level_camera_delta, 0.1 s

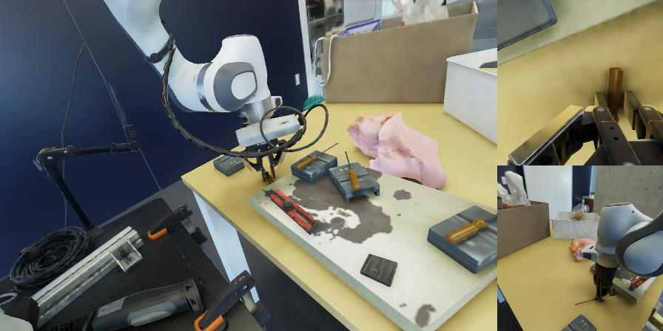R -27 362 563, 0 100 0, -98 0 -20, 24. Camera 377, -11 49 86, 97 22 0

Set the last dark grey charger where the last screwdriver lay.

R498494499500500500541
